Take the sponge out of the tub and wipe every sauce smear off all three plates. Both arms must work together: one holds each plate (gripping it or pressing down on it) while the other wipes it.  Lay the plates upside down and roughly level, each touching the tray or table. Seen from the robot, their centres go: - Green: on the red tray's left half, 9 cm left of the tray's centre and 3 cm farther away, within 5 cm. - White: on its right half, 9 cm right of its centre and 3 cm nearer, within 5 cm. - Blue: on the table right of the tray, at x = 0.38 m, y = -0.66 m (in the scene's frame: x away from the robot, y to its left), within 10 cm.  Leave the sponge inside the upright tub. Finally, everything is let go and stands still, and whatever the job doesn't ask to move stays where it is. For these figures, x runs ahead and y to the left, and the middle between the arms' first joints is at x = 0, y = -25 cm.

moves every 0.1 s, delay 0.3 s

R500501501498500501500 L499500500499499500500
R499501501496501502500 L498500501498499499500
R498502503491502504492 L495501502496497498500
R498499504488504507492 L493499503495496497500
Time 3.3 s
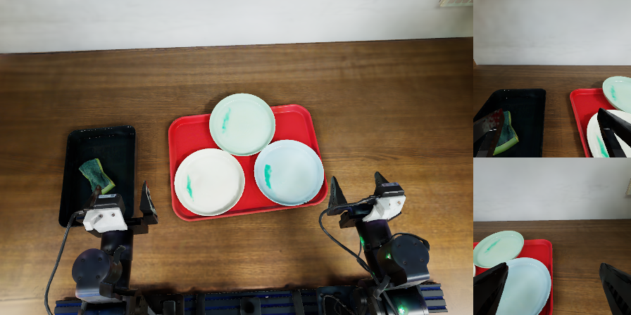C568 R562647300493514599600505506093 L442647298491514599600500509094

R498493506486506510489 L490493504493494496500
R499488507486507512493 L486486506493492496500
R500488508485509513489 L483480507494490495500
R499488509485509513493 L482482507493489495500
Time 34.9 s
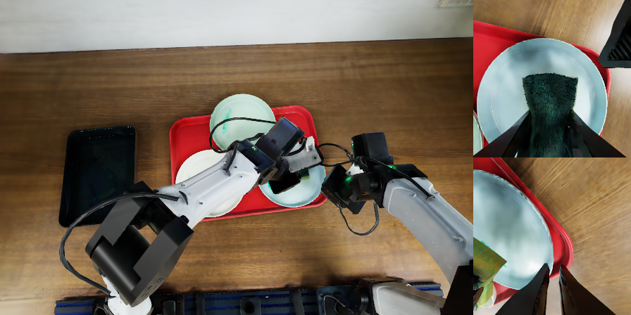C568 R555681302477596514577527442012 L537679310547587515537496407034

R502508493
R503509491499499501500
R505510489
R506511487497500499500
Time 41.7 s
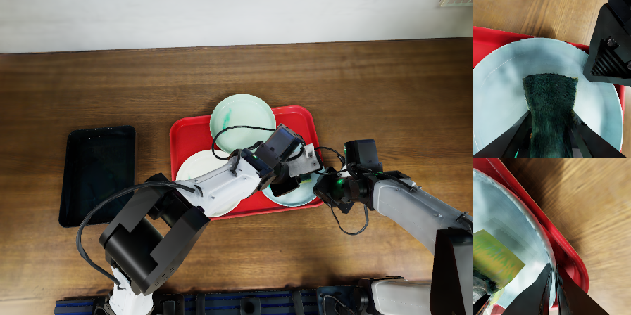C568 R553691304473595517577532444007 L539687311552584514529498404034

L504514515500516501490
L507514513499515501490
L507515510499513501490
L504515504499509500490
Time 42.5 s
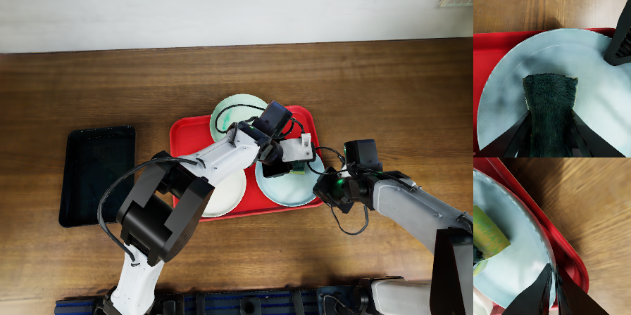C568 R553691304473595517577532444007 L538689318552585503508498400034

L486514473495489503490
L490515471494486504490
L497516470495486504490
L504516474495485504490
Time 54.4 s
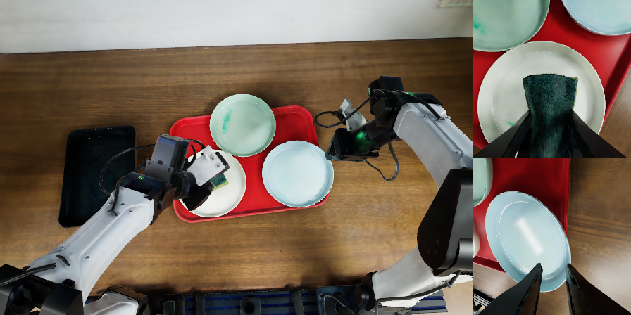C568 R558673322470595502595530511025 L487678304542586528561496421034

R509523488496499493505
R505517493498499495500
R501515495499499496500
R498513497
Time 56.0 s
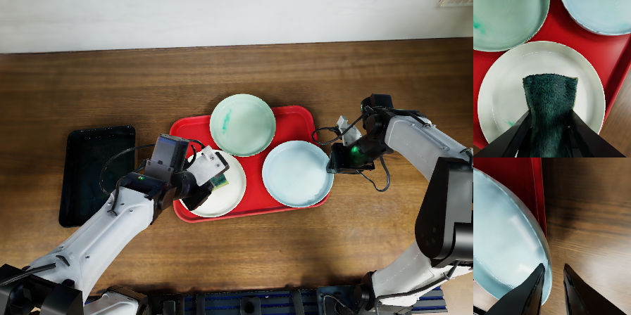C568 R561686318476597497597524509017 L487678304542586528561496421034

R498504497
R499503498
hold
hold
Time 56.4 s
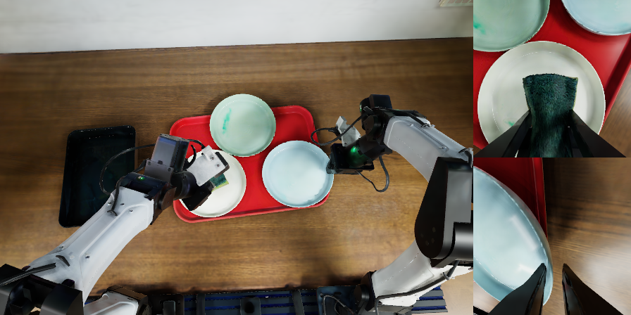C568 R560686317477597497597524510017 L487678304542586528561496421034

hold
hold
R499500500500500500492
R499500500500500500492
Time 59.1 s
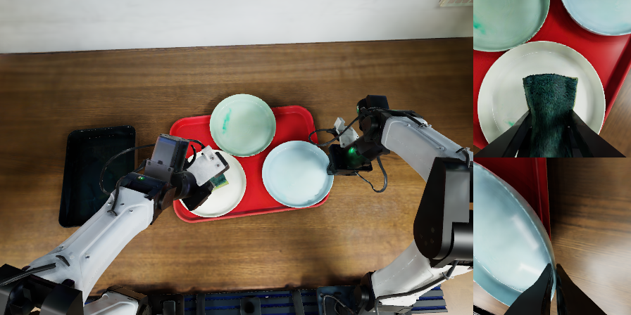C568 R560685317478597494597523509005 L487678304542586528561496421034

R496486510504500502496
R496487510505500503496
R495487510505500503496
R495487510505500503496
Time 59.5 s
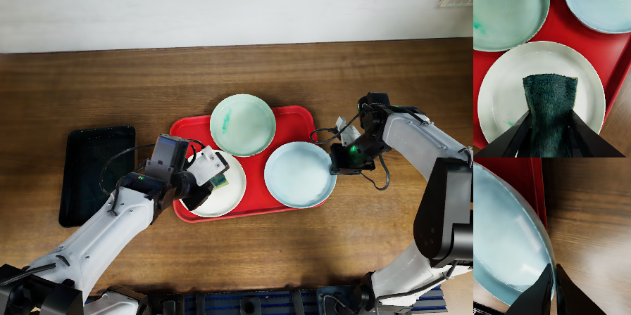C568 R561684316480598493598521508005 L487678304542586528561496421034

R495487510505500503496
R495488509504500503496
R495489507504500504496
R494492504503500504496
R494495502501500504496
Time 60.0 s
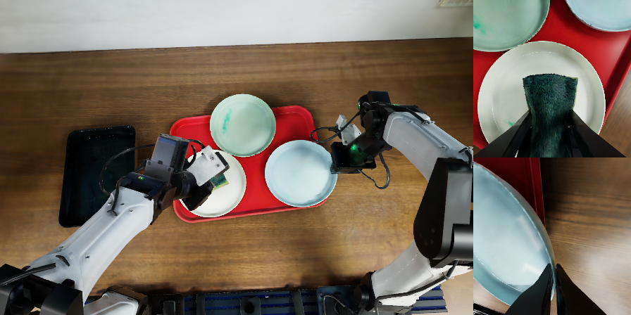C568 R562683318481598494598519509005 L487678304542586528561496421034

R495498501
R497499500
R498501500
hold
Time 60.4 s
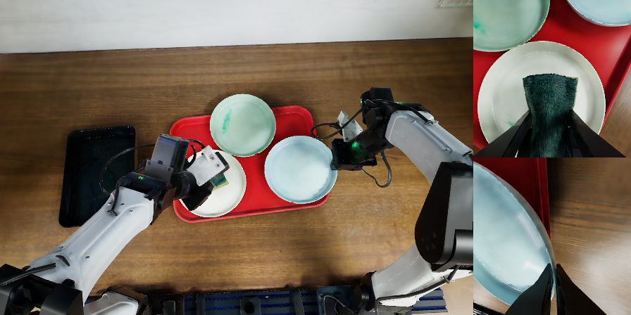C568 R561681319479598497597521509005 L487678304542586528561496421034

hold
hold
R501502499
R501502499
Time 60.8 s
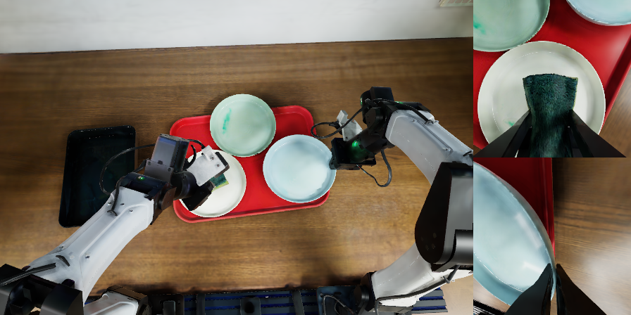C568 R560681319477597497597523509005 L487678304542586528561496421034

R501502499
R501502499
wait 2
R500498499
R500494499
R502482502501499496496
R504470504504498493496
R509464507507497486496
R512460509511496480496
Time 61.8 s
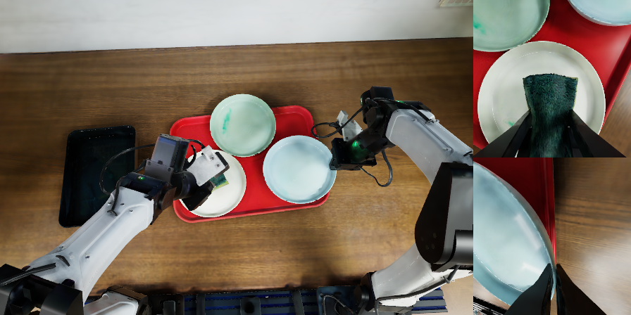C568 R560679318477597494597523509005 L487678304542586528561496421034

R516461510512495476496
R521463509511496474496
R526465510511497472496
R528465511511497472496
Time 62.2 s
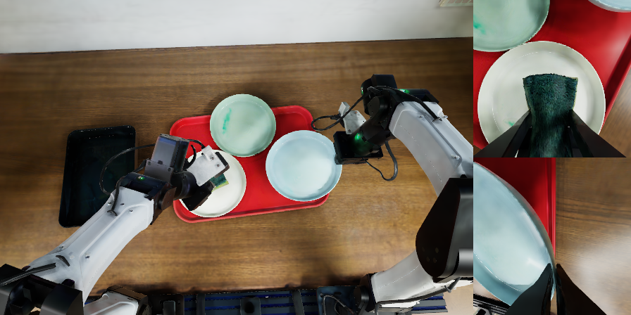C568 R561669320491600500598509515005 L487678304542586528561496421034

R530464512512497471496
R532462513512497471496
R533462514512497470496
R534461515512496470496
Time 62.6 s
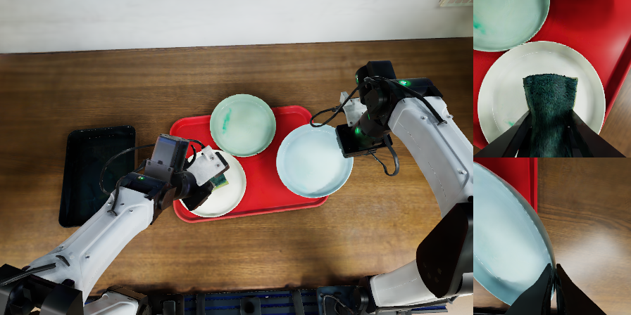C568 R567660322514599508597485521005 L487678304542586528561496421034

R534464514512495470496
R535465515512495470496
R535467515512495470496
R535471513511495469496
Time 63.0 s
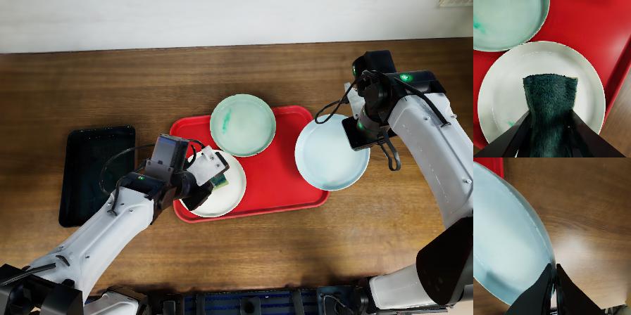C568 R574652326537591517589460523005 L487678304542586528561496421034

R534477509509496469496
R534483504507496468496
R533487502505497468496
R533487500505497468496
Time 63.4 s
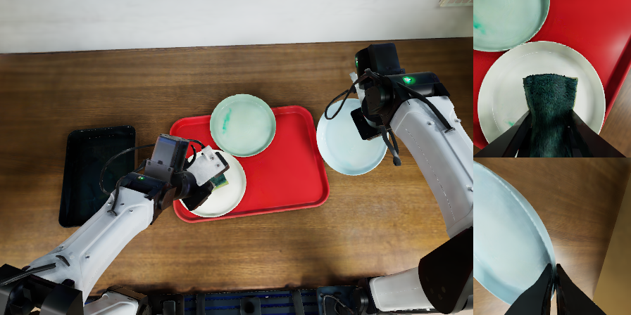C568 R582644334556576533575437520005 L487678304542586528561496421034

R532488498504498467496
R532489496503499467496
R531492493502500467496
R530494490500500468496
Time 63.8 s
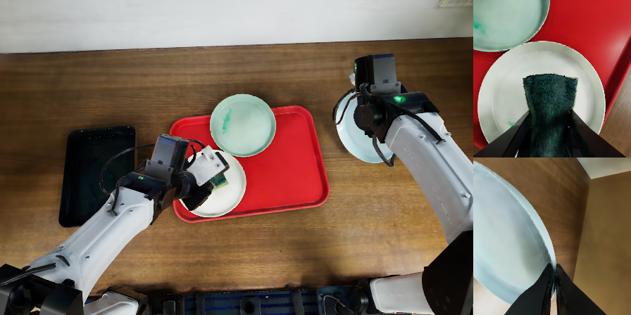C568 R589643340569555547555418514005 L487678304542586528561496421034

R529498486498502468496
R527501485496502468496
R522511484493503473496
R518525484487505478496
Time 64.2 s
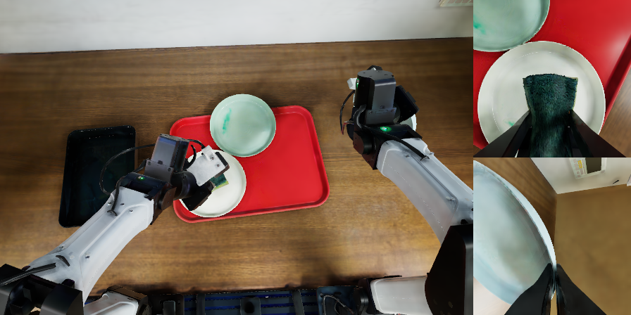C568 R595641345578526558531405501005 L487678304542586528561496421034

R513531486486505483496
R511524487489505487496
R509519487491505492496
R509518487492505495496
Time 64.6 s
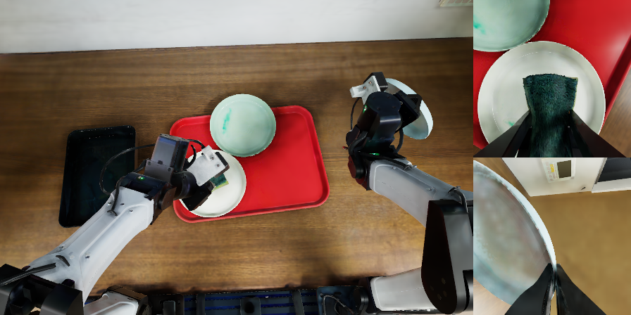C568 R598642345580505560509400497004 L487678304542586528561496421034

R508517487495505498496
R508516487497505499496
R508514487498505499496
R507513488498505499496
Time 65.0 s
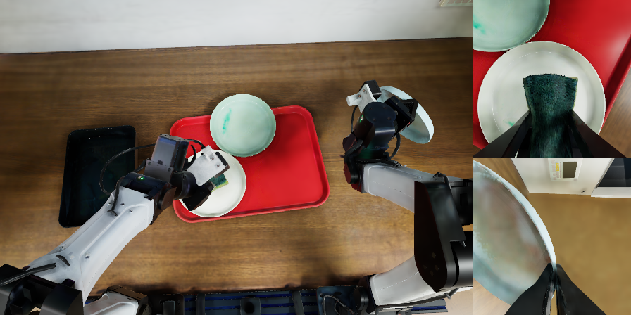C568 R599646345580503560502400502004 L487678304542586528561496421034

R507512488498505499496
R507511488498505500496
R507509488498505500496
R507509488498505500496
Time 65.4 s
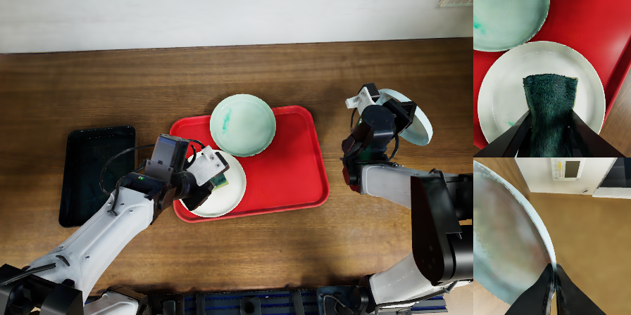C568 R599648345580503560501400503004 L487678304542586528561496421034

R507508488499505500496
R507508488499505500496
R506506490499505500496
R504503493500504500496
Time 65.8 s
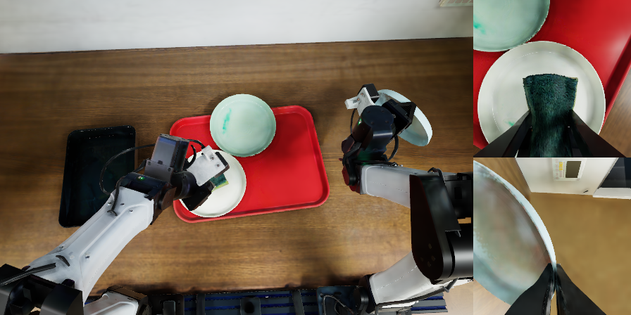C568 R599648344580503559501400504004 L487678304542586528561496421034

R503501496
R501501498
hold
hold
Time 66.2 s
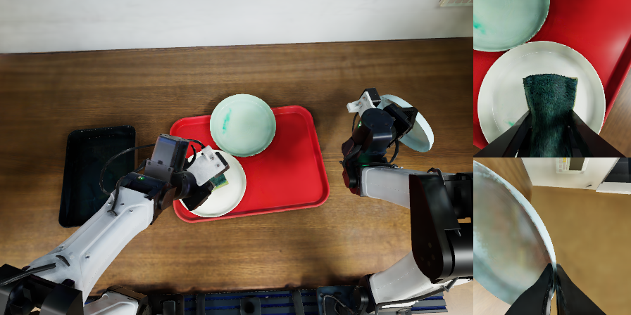C568 R601650342583503556501400505004 L487678304542586528561496421034

hold
hold
R497501499500499500509
R495503498
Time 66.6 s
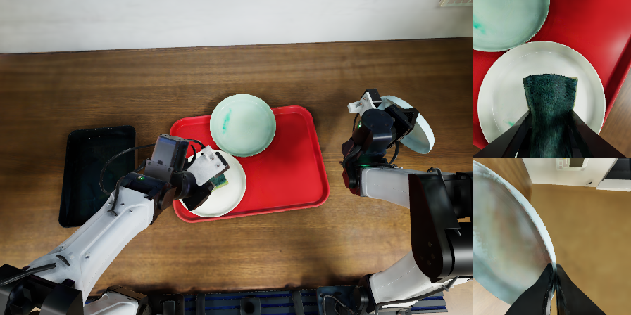C568 R601650341583503555501400504004 L487678304542586528561496421034

R487507493
R481510489
R472516484499499500514
R467521482
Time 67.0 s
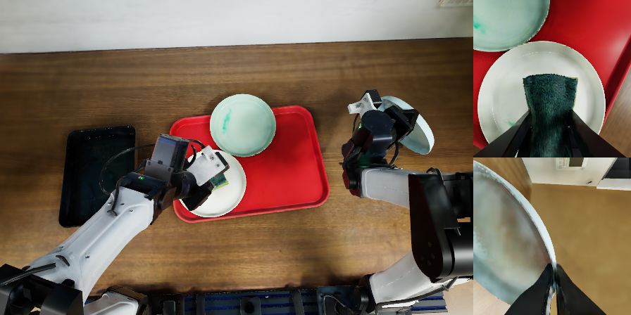C568 R601650340584503555501400503005 L487678304542586528561496421034

R467525481498500499496
R470526480500501499495
R474529480
R475533481497501498500
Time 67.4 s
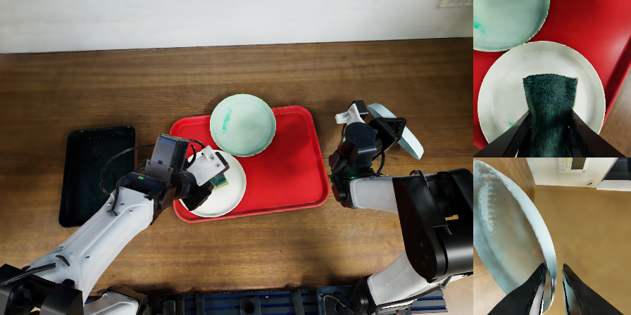C568 R591655335582502556501400503012 L487678304542586528561496421034

R479531484498501499505
R482530486497501501500
R485528488496501505514
R488524491498501510513
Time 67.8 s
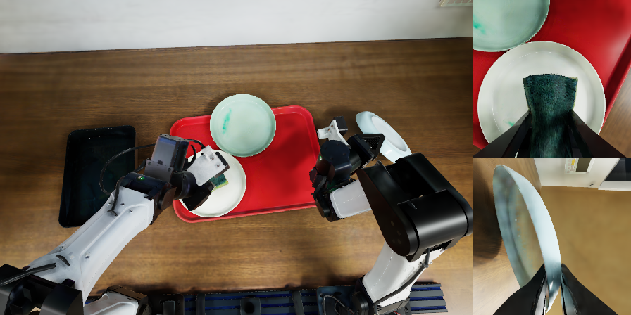C568 R583665330583501556500400503015 L487678304542586528561496421034

R489512499504502519519
R488502510511503527513
R488502514511503531515
R489505515508503532509
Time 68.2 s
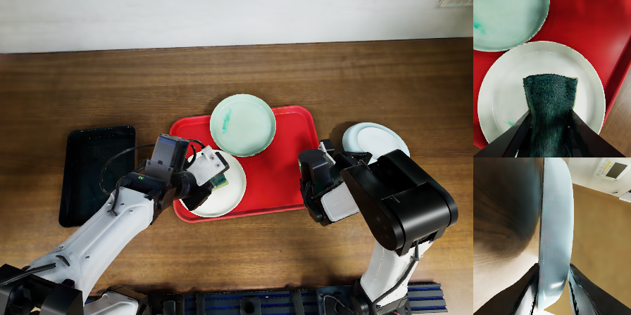C568 R582679322584515552498404529036 L487678304542586528561496421034

R491506515503503532510
R492505514500502530506
R491503514497501529500
R490501513495500528500
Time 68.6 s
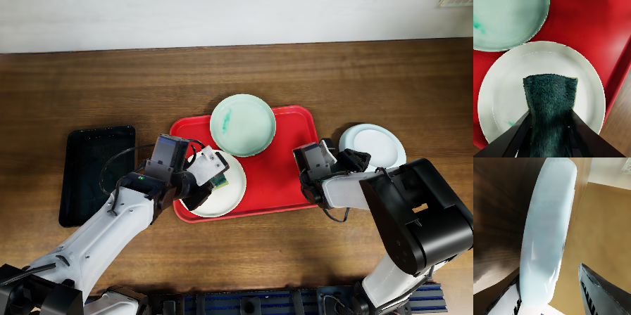C568 R581683322580537547523408532053 L487678304542586528561496421034

R489499513493500528500
R488497513493500528500
R487496513493499528500
R486496512493499528500
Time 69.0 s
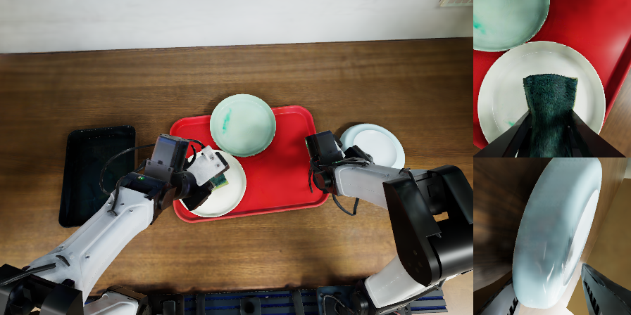C568 R581686322570561538546421540056 L487678304542586528561496421033

R487496512492498527500
R487500510490497528500
R486505507489496529500
R484509504488495529500
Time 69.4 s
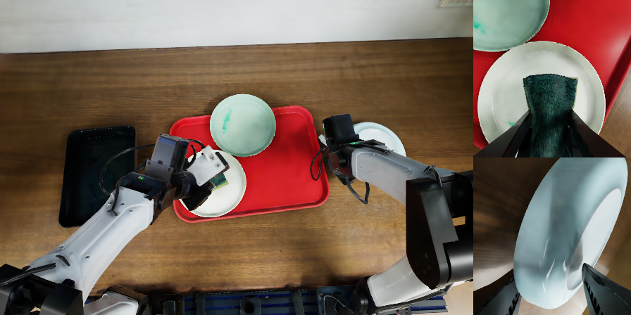C568 R582685324557577528564437544057 L487678304542586528561496421033

R482513501489494526500
R480517498489493523500
R478518495491493519500
R477519493491493517500
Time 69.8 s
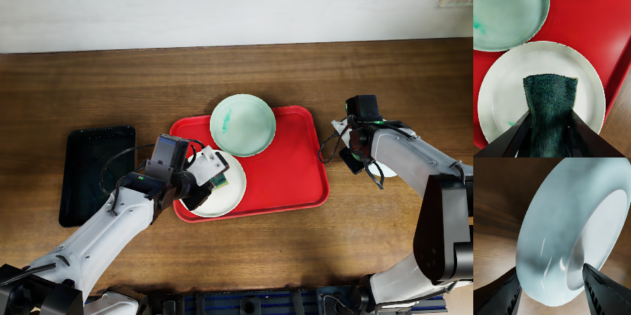C568 R584682327543587522575451545059 L487678304542586528561496421033

R477519491492493515500
R477519491492493515500
R477519491492493515500
R478518491492493515500
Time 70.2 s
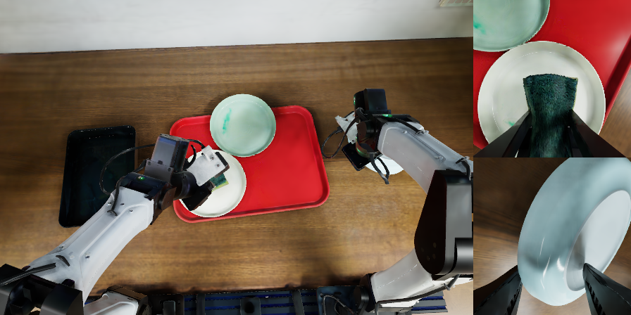C568 R584682328541589521576455546059 L487678304542586528561496421033

R478517492493494515500
R480514493494495513500
R486506498498497509500
R495495504503499503500
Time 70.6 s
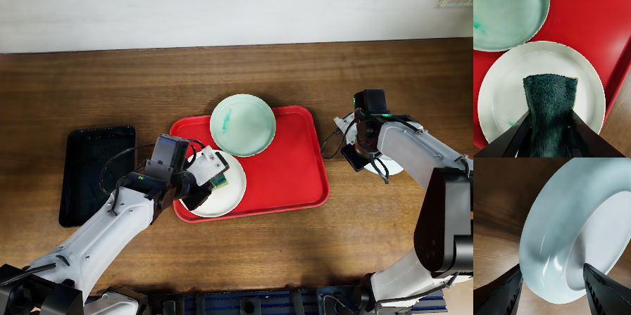C568 R582685326534592516578462551058 L487678304542586528561496421033

R496495504503499502500
R496495504502499501500
R496495504
R496495504
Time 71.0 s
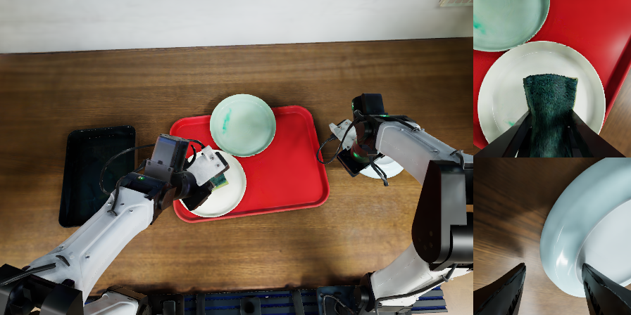C568 R580688324528595513579469554057 L487678304542586528561496421033

R497495504
R499495503
R501496503
R502496503
R503496503
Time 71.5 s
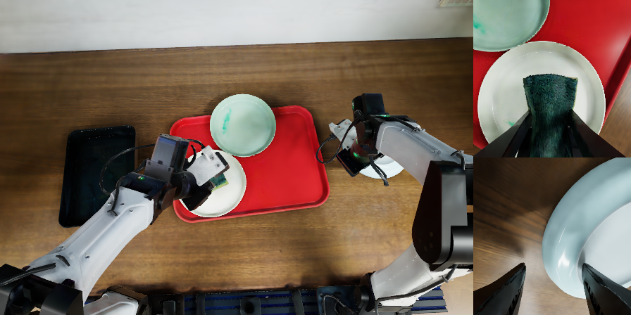C568 R579688324526596514579471554057 L487678304542586528561496421033

R503496503
R503496503
R503496502
R503496502
R503496502
R502496502
R502497502
R502498502
R502498502
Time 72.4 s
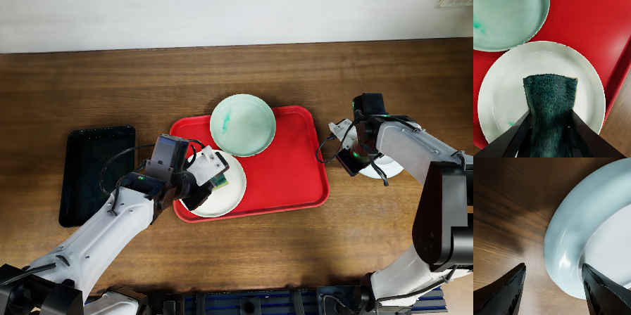C568 R578688324526596514579471554057 L487678304542586528561496421033

R501499501
hold
hold
hold
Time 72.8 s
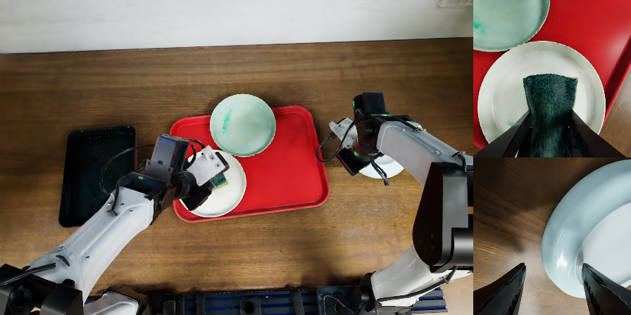C568 R579687325527595515579470554057 L487678304542586528561496421033

hold
R497495499500501502500
R494489499499502503500
R484475499498504507495
R475463501498506511495
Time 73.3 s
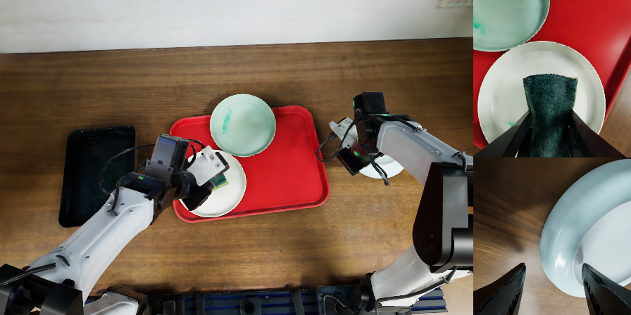C568 R579687325527595514579470554057 L487678304542586528561496421033

R463467502499507514491
R456476502500508515493
R453486497498509515500
R451494494496509515495
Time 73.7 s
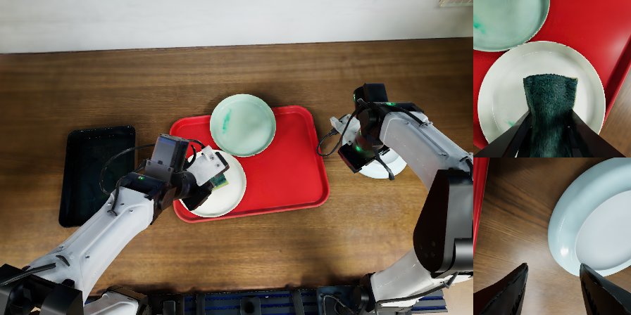C568 R574676324523597509582476552049 L487678304542586528561496421033

R450498495497510515495
R449502494496510514500
R449504492494510514494
R449505492493510513495
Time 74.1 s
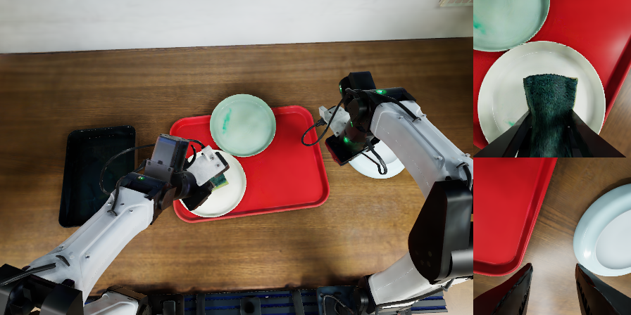C568 R560672323512599507587487548041 L487678304542586528561496421033

R450508492492510513500
R450511490491509513495
R450512489490509513495
R450512489490509513500
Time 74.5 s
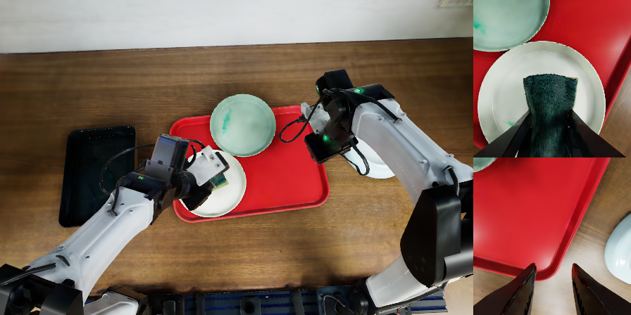C568 R545670322501600505590497543036 L487678304542586528561496421033

R450513489490510513500
R450515489490510513500
R452516490490509513500
R466514492491508510500
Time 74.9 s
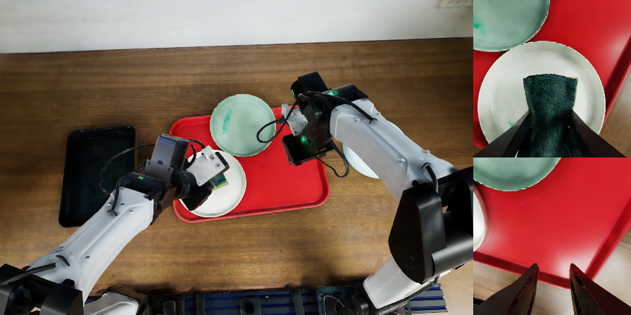C568 R531671318490600499592509538032 L487678304542586528561496421033

R471516493491507509500
R474517494492506508500
R474519492492505507500
R478519490491505506500
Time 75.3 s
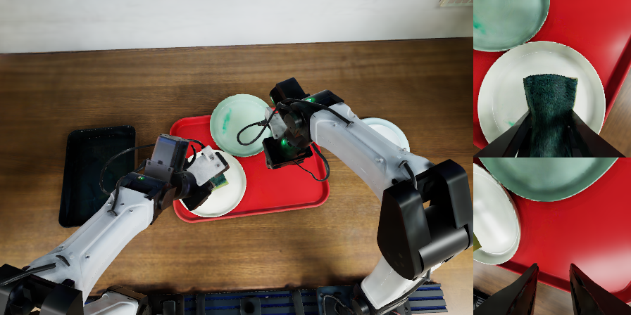C568 R520673317481598497593519531032 L487678304542586528561496421033

R482519490491504505500
R486519490491504504500
R490518490492503503500
R491518490492502503500
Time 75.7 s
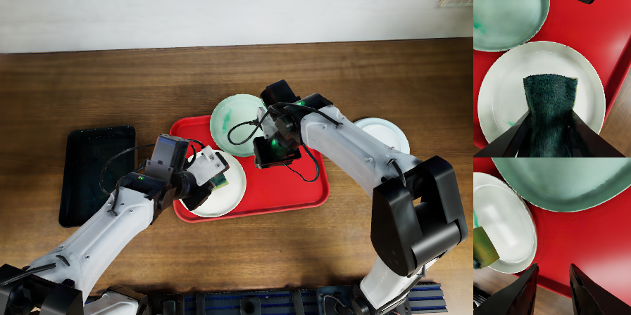C568 R513674317475597496593526527032 L487678304542586528561496421033

R491519489492502503500
R490521488492501503500
R490522487491501502500
R494522486491501501500
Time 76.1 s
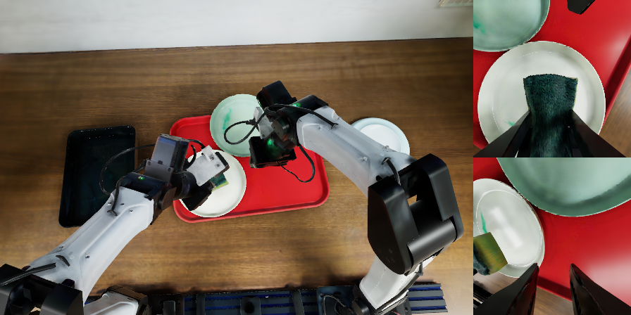C568 R511675318471596496592529525032 L487678304542586528561496421033

R497521486491501501500
R499518488492501501500
R499518487492501500500
R500518488493501500500
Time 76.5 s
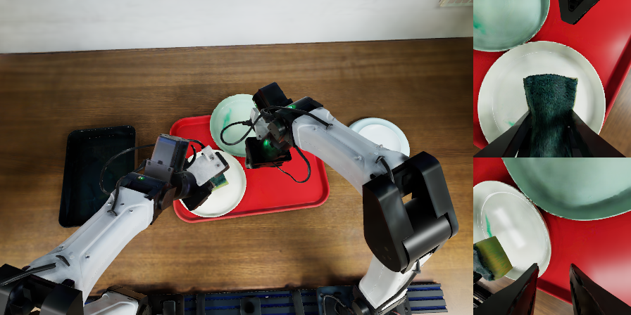C568 R508676318469595496592531524032 L487678304542586528561496421033

R500518488493501500500
R500515489493500500500
R499509493496500500500
R499503497
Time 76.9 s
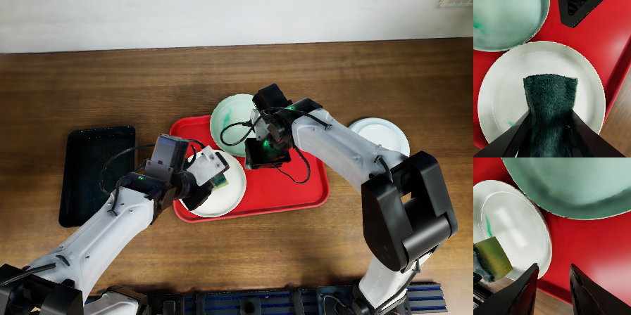C568 R508678316469595493592532523032 L487678304542586528561496421033

hold
hold
hold
hold
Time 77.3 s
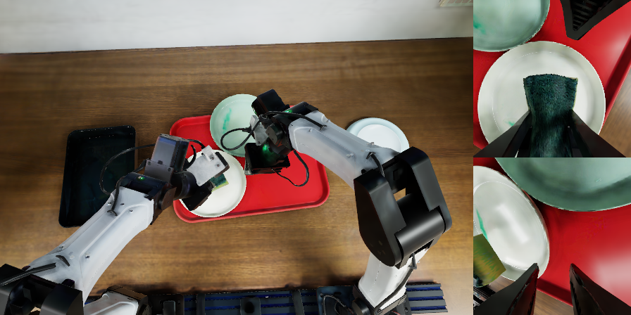C568 R508681314469595490592532521032 L487678304542586528561496421033

R499502500500500500495
R497505500500500500495
R493510499501500500495
R490515498
R493513496
R496512497
